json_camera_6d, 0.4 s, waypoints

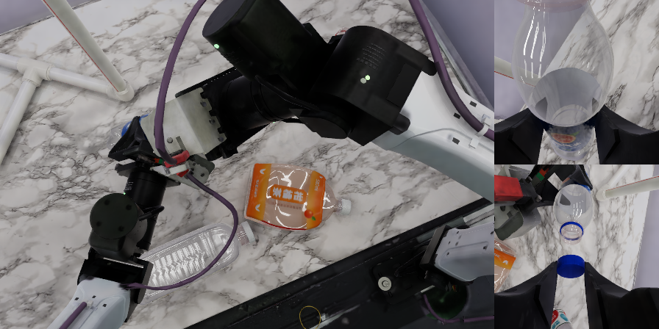R -46 -70 535, -68 14 72, -42 -88 -23, 29. L -156 -56 661, 19 -92 35, 70 37 61, 50. Camera 777, 0 -24 -97
{"right": {"position": [-0.046, -0.070, 0.535], "rotation": [-0.602, 0.461, -0.652, -0.422, -0.877, -0.230], "gripper": 0.029}, "left": {"position": [-0.156, -0.056, 0.661], "rotation": [0.693, -0.130, -0.709, 0.696, 0.375, 0.612], "gripper": 0.050}}

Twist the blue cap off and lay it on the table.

{"right": {"position": [-0.047, -0.069, 0.536], "rotation": [-0.601, 0.461, -0.653, -0.422, -0.877, -0.230], "gripper": 0.000}, "left": {"position": [-0.158, -0.056, 0.661], "rotation": [0.624, -0.141, -0.768, 0.753, 0.370, 0.544], "gripper": 0.007}}
